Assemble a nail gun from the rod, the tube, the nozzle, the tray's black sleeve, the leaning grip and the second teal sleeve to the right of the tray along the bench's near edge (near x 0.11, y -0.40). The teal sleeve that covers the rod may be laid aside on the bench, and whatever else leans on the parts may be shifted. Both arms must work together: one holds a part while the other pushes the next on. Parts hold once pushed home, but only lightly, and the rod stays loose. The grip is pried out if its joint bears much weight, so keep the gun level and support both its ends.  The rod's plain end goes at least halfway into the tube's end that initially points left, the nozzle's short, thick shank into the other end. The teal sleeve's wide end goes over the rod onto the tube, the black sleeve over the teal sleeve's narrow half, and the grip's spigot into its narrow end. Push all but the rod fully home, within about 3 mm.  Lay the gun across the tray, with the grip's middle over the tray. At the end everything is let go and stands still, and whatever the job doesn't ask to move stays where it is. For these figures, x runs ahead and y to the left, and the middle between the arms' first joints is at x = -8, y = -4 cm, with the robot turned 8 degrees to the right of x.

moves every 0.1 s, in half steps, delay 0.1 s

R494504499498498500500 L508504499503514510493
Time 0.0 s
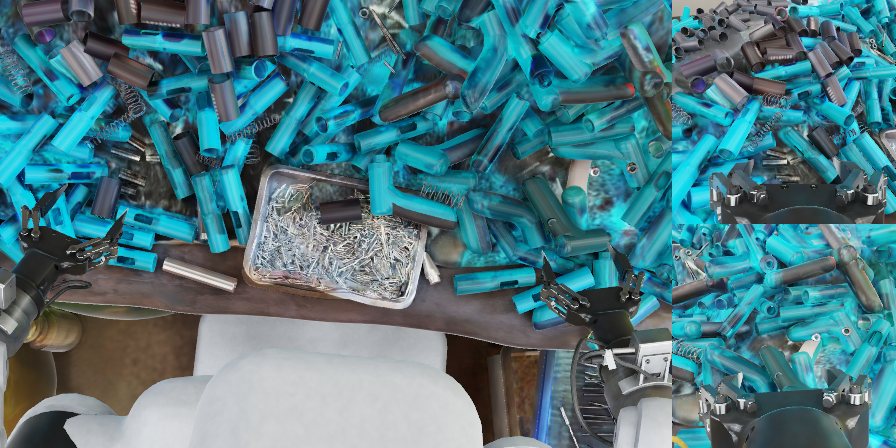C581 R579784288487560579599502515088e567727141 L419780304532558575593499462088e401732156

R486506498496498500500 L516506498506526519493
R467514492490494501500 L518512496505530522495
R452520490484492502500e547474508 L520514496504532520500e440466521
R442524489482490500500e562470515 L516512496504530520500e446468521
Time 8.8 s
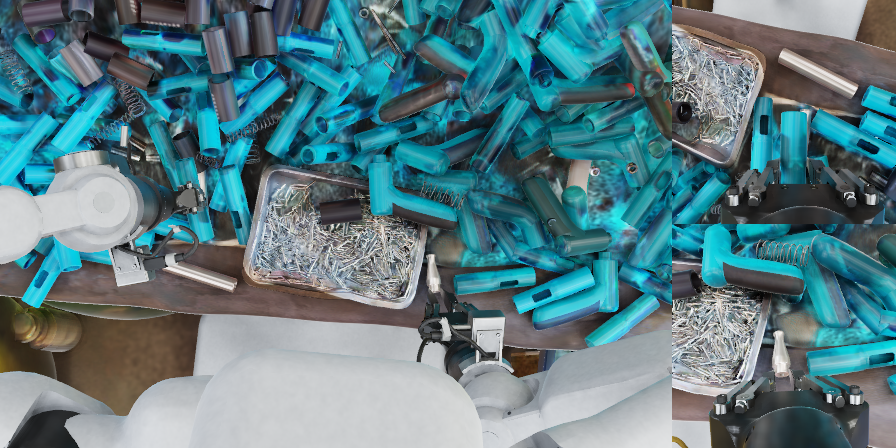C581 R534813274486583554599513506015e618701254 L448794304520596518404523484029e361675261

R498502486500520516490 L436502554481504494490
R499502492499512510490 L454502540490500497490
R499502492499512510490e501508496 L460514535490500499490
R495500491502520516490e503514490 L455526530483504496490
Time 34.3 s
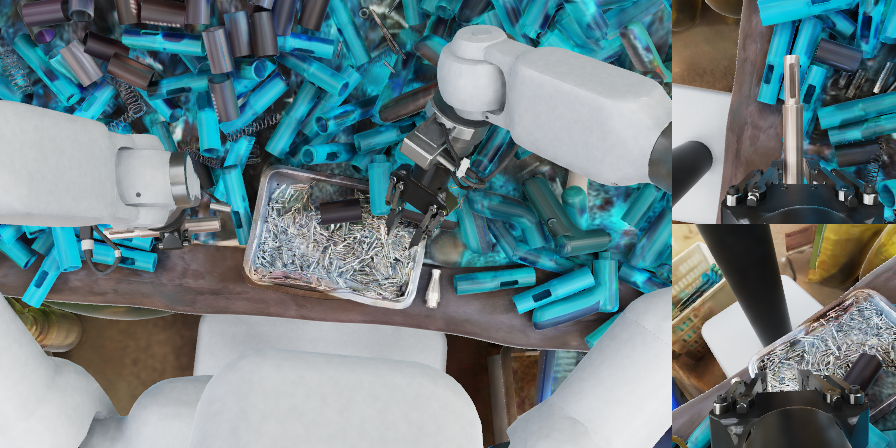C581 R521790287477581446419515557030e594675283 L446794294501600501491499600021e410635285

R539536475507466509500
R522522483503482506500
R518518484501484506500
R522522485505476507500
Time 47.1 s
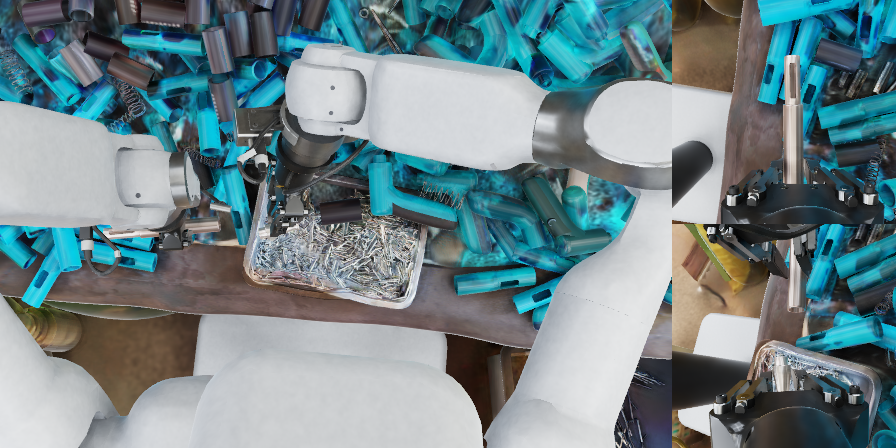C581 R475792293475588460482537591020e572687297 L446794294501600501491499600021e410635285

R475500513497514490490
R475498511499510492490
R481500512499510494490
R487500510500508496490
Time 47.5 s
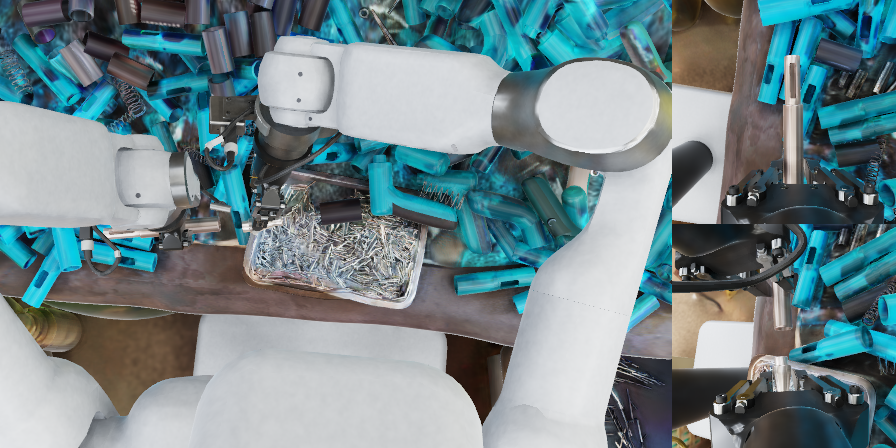C581 R470792294477588460492540591020e561679300 L446794294501600501491499600021e410635285

R491500507500506496490e464468502
R491498505e462464501
R493500507
R493500505
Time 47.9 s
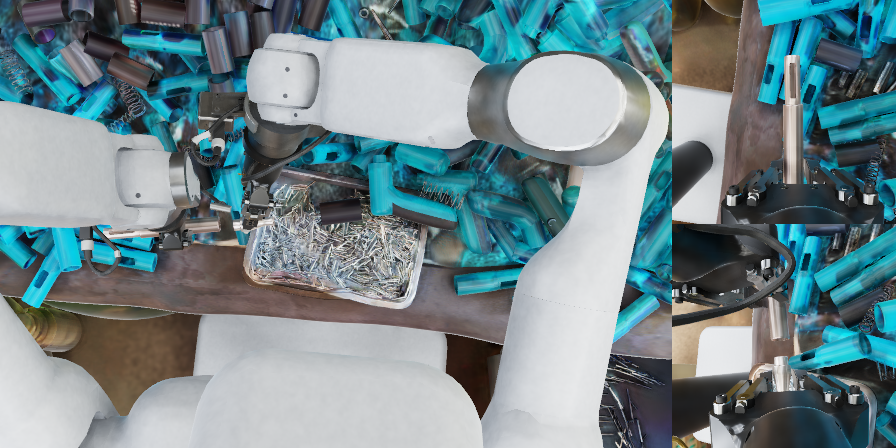C581 R467792295477589460496541591020e555674300 L446794294501600501491499600021e410635285

R490500503e472478499
R490500501e468472498
R499500506
R501500506
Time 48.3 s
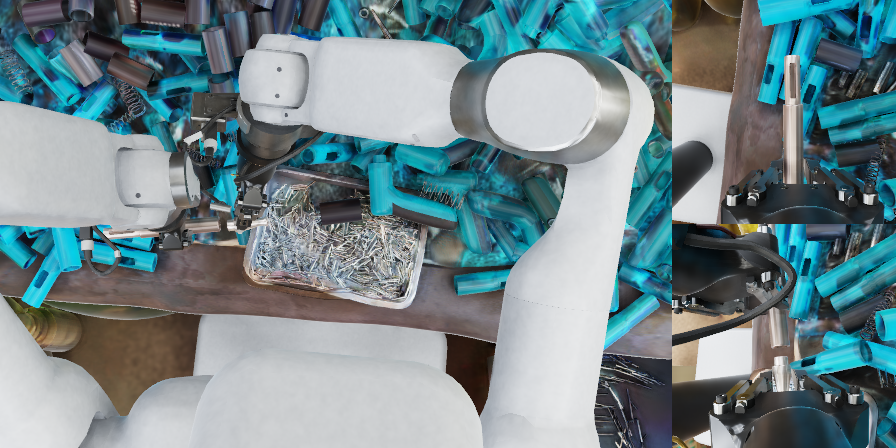C581 R465792295477589460496541591020e550671300 L446794294501600501491499600021e410635285

R500498504
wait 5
R496498500
R492498501500500498490
R490496501
R486496500e478486499
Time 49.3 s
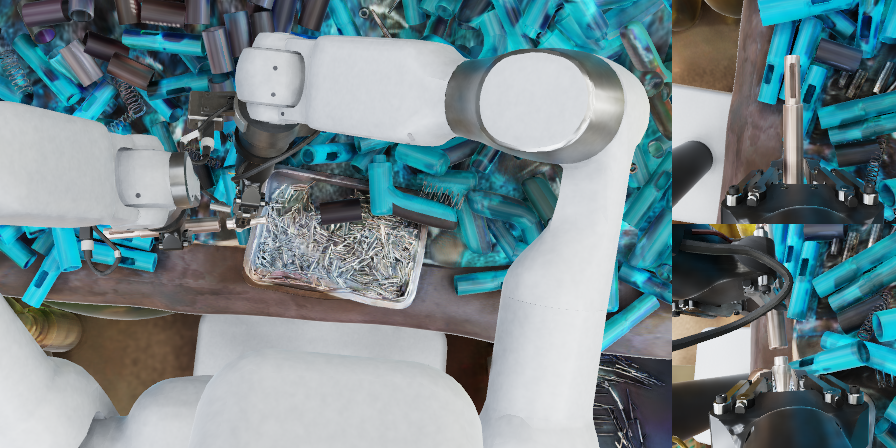C581 R465792295478589460497540591020e549670300 L446794294501600501491499600021e410635285

R486498500e475484497
R494500503
R497500504
R494498503
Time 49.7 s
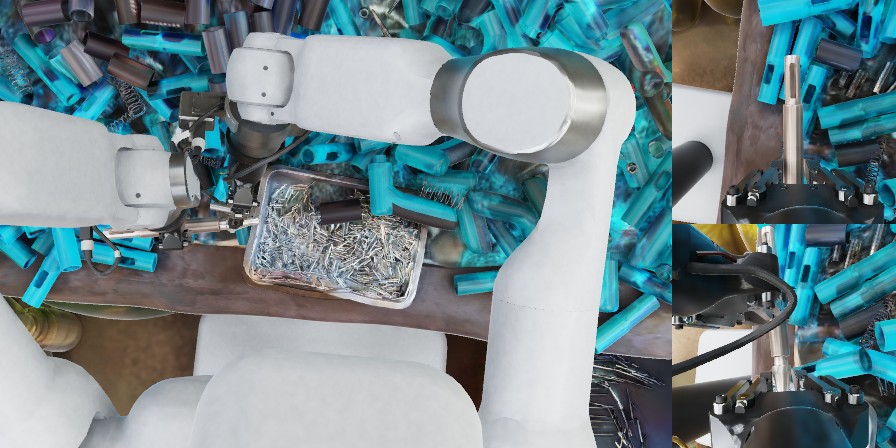C581 R462791295478589460496540591020e545668300 L446794294501600501491499600021e410635285

R494496501
R496496500
R494494501
R494494501e490488497
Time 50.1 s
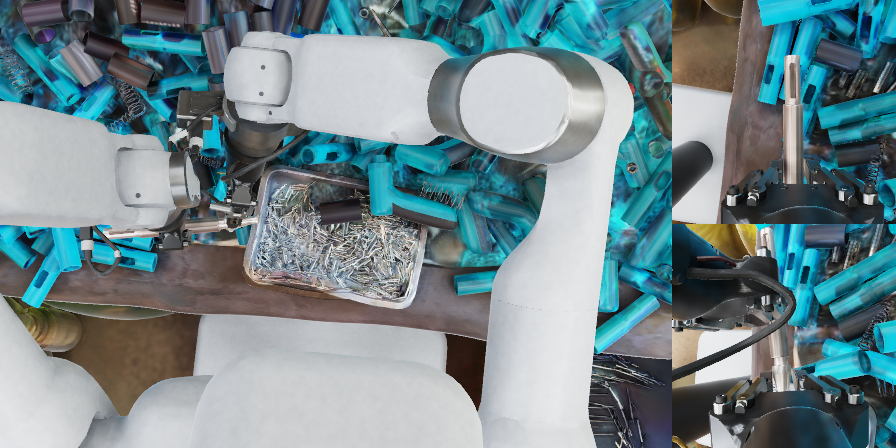C581 R462791295478589460497540591020e545668300 L446794294501600501491499600021e410635285

R492498499499500508490e502496500
R492502501500500514490
R492502501498502514490
R490502499498500514490
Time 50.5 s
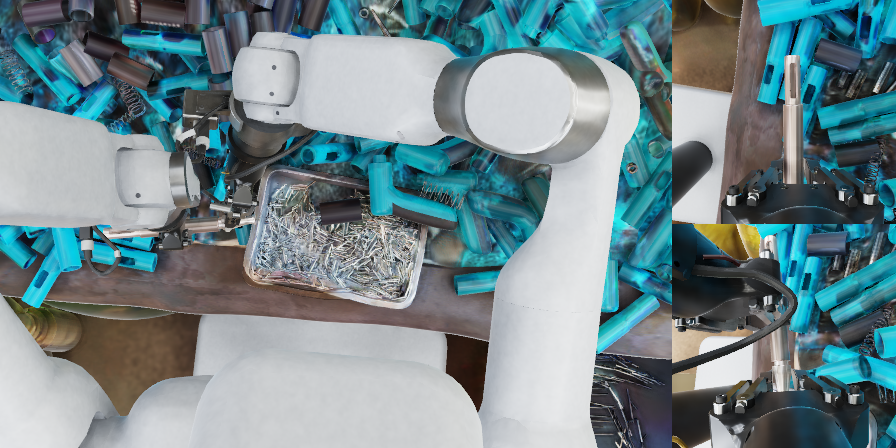C581 R461791295473587460494540591020e546668300 L446794294501600501491499600021e410635285

R488502497499500510490
R488500499
R492500499e508514503
R494500501e510514503
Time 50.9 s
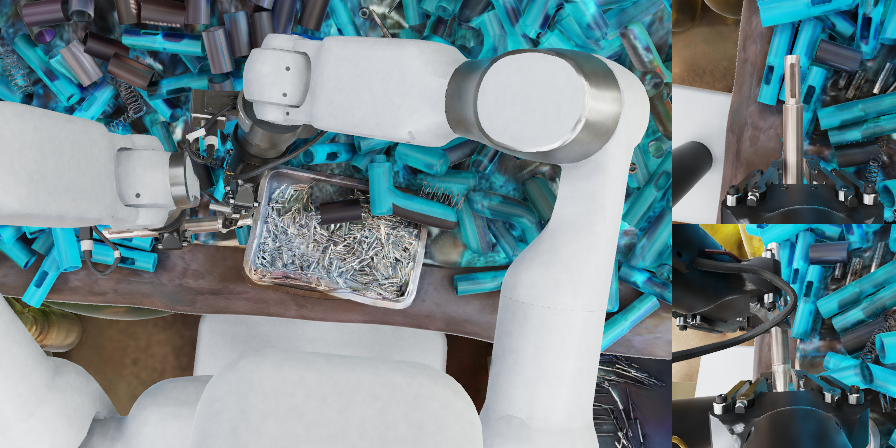C581 R459791295468586459492541591020e549670300 L446794294500600501491499600021e410635285

R494500501
R494500501
R494500501
R496500500
R496500500
R494500501
R494500501500500502516
R496500500500500502516
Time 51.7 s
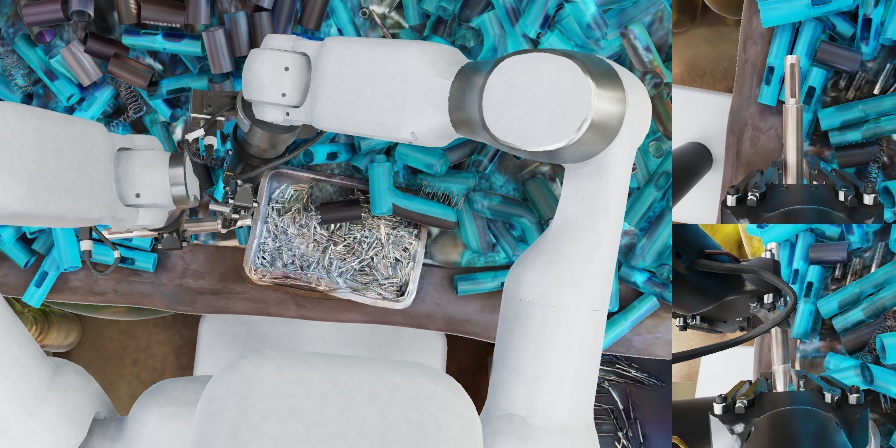C581 R459792295468585459493541591021e550671300 L446794294500600501491499600021e410635285

R496500500500500502513
L494500501
L494500501
L496500500
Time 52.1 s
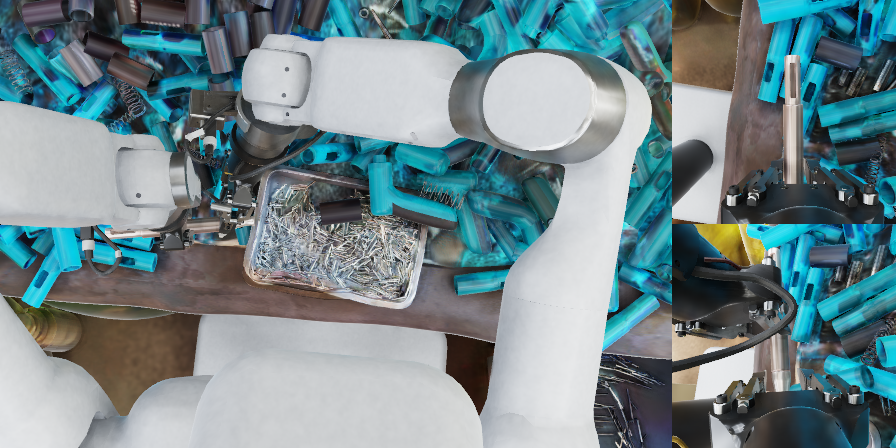C581 R459791295467585459492541591034e550671300 L447794294501600501491499600021e410635285

hold
R522470513
R545442525502498498500
R563458521507496495500
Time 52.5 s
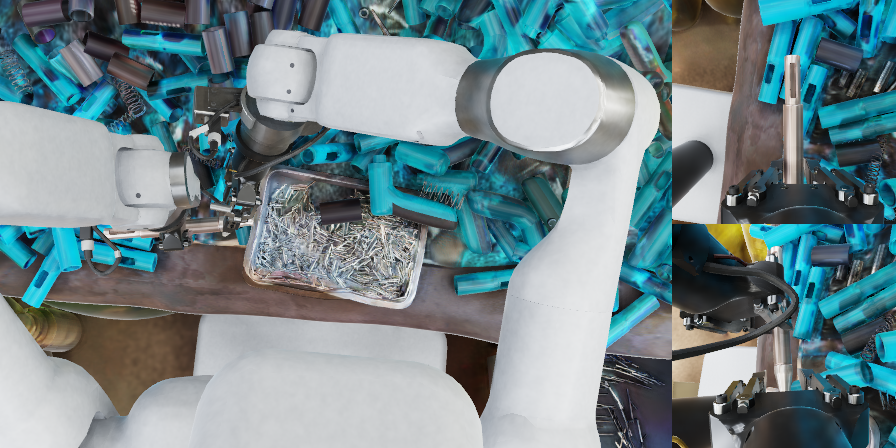C581 R461788296468585459492541591034e552669300 L447794294501600501491499600021e410635285

R570490499507494491500
R577504485505494491500
R549498490503496496500
R549500490503496494500
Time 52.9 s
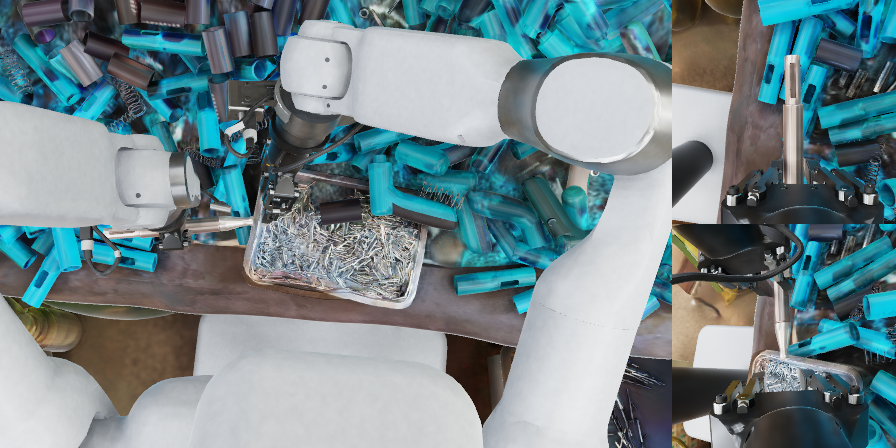C581 R475785297473588462491537593034e560661296 L447794294501600501491499600021e410635284

R563502490505494491500
R575502491505494491500
R549500490503496496500
R549500490503496496500
